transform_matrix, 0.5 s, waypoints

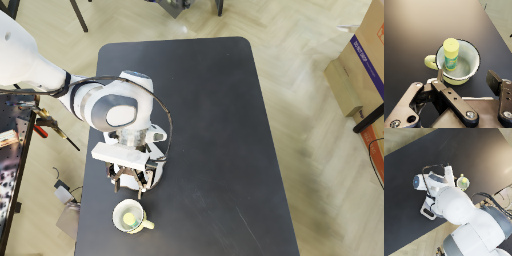R 522 -91 139, -19 -64 -75, -94 33 -4, 65. Camera 691 -291 907, 3 46 -89, 100 -7 0
matrix: -0.271 -0.944 -0.190 0.522 -0.697 0.329 -0.638 -0.091 0.664 -0.041 -0.747 0.139; gripper: 0.065

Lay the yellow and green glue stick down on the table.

matrix: -0.202 -0.958 -0.201 0.527 -0.679 0.285 -0.676 -0.112 0.705 0.000 -0.709 0.149; gripper: 0.066
